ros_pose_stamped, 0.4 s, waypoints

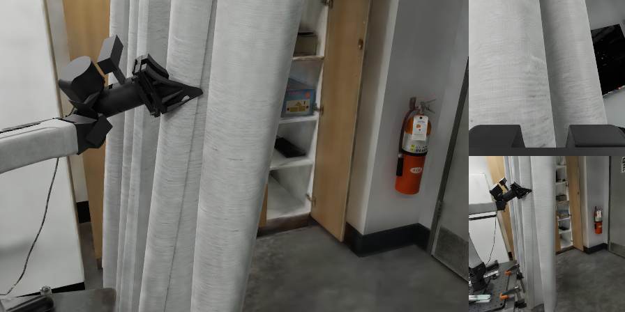R 395 202 509, 92 -20 35, -9 -95 -31, 10. Camera 321 -607 708, 17 91 -38, 98 -18 0
pose: {position: {x: 0.3948, y: 0.2022, z: 0.5086}, orientation: {x: -0.549, y: 0.155, z: -0.820, w: 0.050}}
gripper: {position: 0.0097}

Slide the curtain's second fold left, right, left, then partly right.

pose: {position: {x: 0.3689, y: 0.2832, z: 0.5386}, orientation: {x: -0.521, y: 0.111, z: -0.839, w: 0.112}}
gripper: {position: 0.0000}
